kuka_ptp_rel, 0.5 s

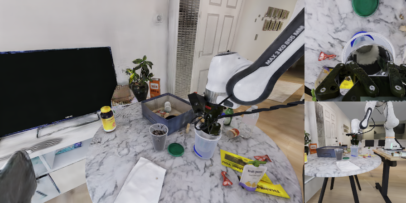R joints -1 14 4 -140 -5 155 147, 489 31 134, 1 -1 -100, 64 -77 1, 53. Camera 334 529 529, 65 -61 -45, -70 -72 -3

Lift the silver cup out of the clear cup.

PTP_REL {A1 -0.63, A2 -13.01, A3 1.11, A4 0.75, A5 3.03, A6 -13.75, A7 -2.52}
GRIP(53.6)
